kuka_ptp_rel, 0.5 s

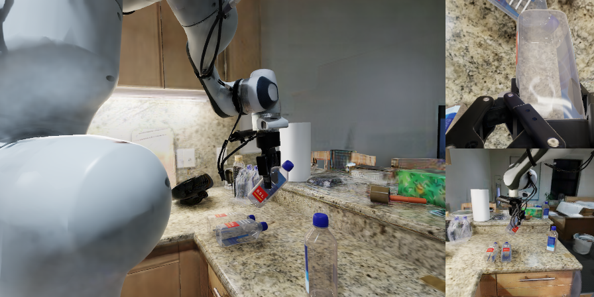R joints 12 9 -8 -114 -2 125 94, 595 34 197, 2 -5 -100, 100 4 2, 59. Camera -73 -259 358, 81 58 -6, 58 -81 -3

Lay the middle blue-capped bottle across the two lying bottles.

PTP_REL {A1 -4.28, A2 -1.51, A3 2.84, A4 -8.72, A5 32.44, A6 9.93, A7 -7.34}
GRIP(19.9)
